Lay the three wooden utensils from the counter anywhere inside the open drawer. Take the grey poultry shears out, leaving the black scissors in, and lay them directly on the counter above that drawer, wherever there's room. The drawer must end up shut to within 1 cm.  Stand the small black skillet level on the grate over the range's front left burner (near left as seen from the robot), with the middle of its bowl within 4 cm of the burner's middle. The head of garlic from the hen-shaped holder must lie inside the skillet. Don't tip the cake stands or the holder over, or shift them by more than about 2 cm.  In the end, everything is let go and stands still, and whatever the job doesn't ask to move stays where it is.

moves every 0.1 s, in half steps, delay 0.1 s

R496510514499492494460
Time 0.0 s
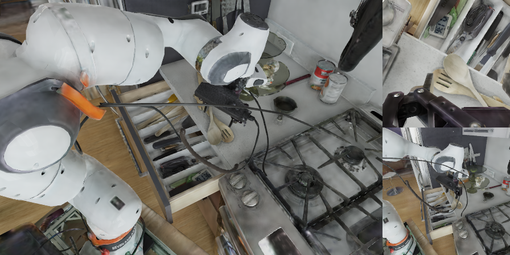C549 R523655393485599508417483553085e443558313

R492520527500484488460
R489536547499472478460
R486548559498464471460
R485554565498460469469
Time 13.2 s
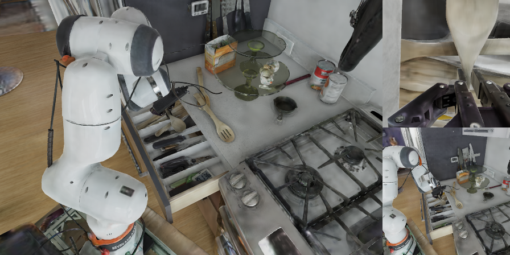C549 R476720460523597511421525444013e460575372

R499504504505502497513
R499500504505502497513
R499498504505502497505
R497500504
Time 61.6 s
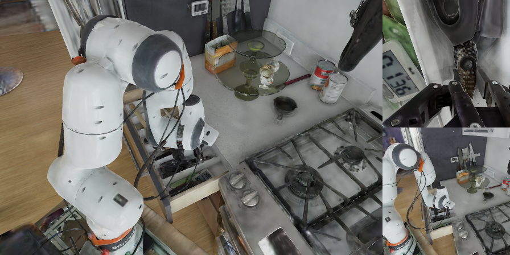C549 R509733405510599500476502597024e471571360

R496464499471504492490
R499450508464504485490
R501444510460504480490
R503442510461504478490
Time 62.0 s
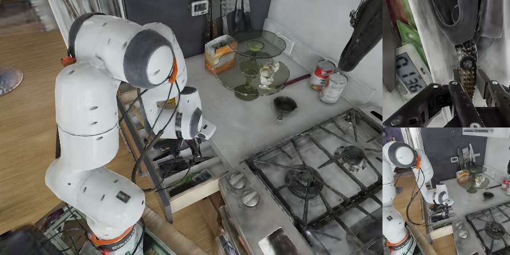C549 R507727403513597481478521595024e466569360

R505444507461506478490
R509448505459506478490
R511456506464504481490
R513466510470502484490
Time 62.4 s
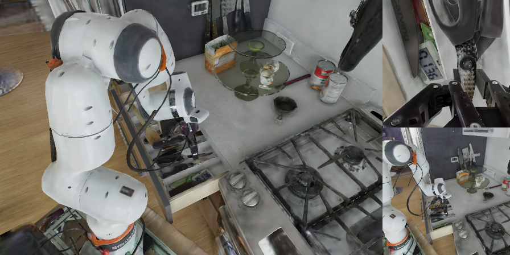C549 R505718402521589460483543589024e461568360

R512484512482502487490
R514498514489500492490
R514508514495500495490
R512512514
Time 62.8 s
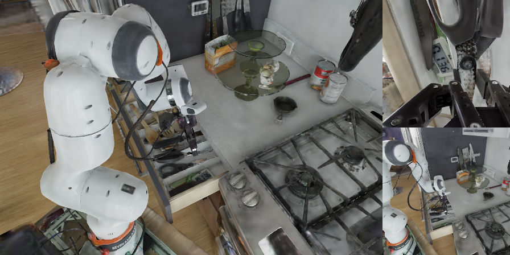C549 R505715402523586454486550586024e459568360

R512514514
R512514516
R510512514
R507510511
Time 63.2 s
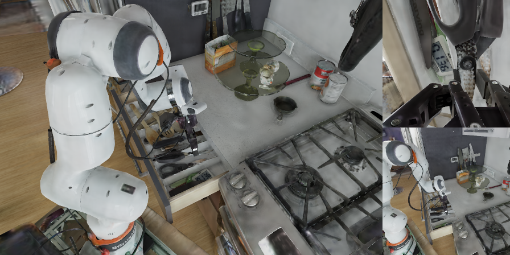C549 R506716403524585453486550585024e460569362

R505506507
hold
hold
R500494498
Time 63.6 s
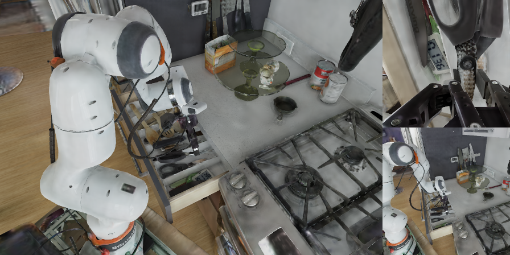C549 R507717404525585453486551585024e460570364

R499494496
R498496498
R496496497
R496496497
R496496497
R496496497
R498496498
R499496496
R497496495
R497498495
R497498495
